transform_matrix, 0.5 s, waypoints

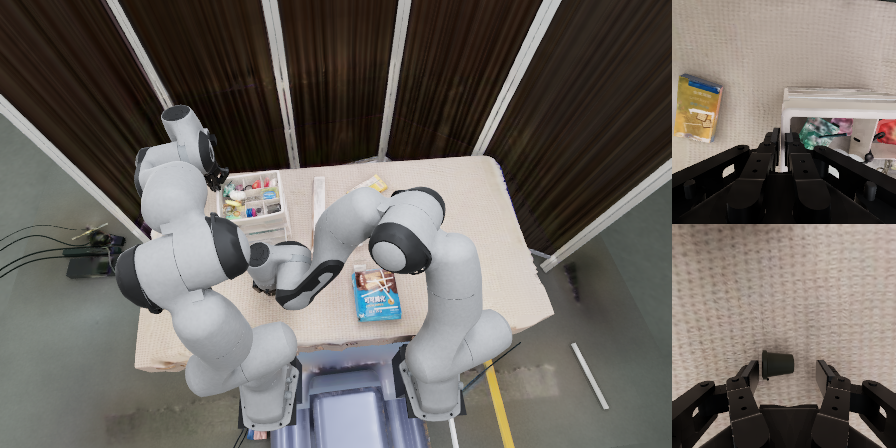R 256 223 30, 2 -1 -100, -7 -100 1, 54. L 554 402 241, 1 1 -100, 12 -99 -1, 5. Camera -147 25 1226, 48 -1 -88, -5 -100 -2
right matrix: 0.997 -0.070 0.018 0.256 -0.070 -0.997 -0.011 0.223 0.018 0.010 -1.000 0.030; gripper: 0.054
left matrix: 0.992 0.123 0.009 0.554 0.123 -0.992 0.010 0.402 0.011 -0.009 -1.000 0.241; gripper: 0.005

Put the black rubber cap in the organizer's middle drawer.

right matrix: 0.996 -0.078 0.034 0.263 -0.078 -0.997 -0.003 0.231 0.034 0.001 -0.999 0.024
left matrix: 0.992 0.129 0.004 0.553 0.129 -0.992 -0.001 0.398 0.004 0.001 -1.000 0.234; gripper: 0.000
